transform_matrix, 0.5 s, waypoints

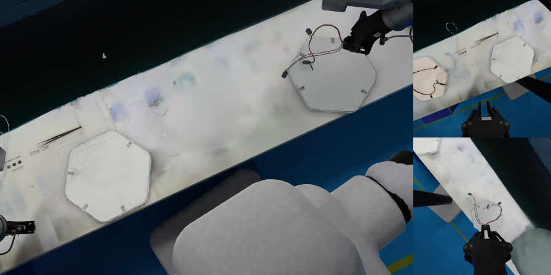R 262 -437 252, 19 17 -97, 67 -74 0, 8. L 335 368 153, 0 0 -100, -50 -86 0, 17. Camera 110 37 1093, 18 -12 -98, -56 -83 0
right matrix: 0.714 0.675 0.188 0.262 0.653 -0.738 0.171 -0.437 0.254 0.001 -0.967 0.252; gripper: 0.008
left matrix: 0.863 -0.505 -0.004 0.335 -0.505 -0.863 0.003 0.368 -0.005 -0.001 -1.000 0.153; gripper: 0.017

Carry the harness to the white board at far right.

right matrix: 0.831 0.544 0.111 0.208 0.539 -0.839 0.077 -0.501 0.135 -0.004 -0.991 0.149; gripper: 0.000
left matrix: 0.864 -0.504 -0.002 0.336 -0.504 -0.864 0.003 0.368 -0.004 -0.001 -1.000 0.153
